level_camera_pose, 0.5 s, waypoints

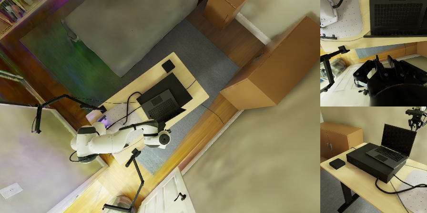R 26 1235 -113, 0 100 0, 87 0 50, 35. Camera 1452, 0 99 10, 100 0 0
R506809222500600500587500550035

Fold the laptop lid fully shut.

R506808223500600500586501552035
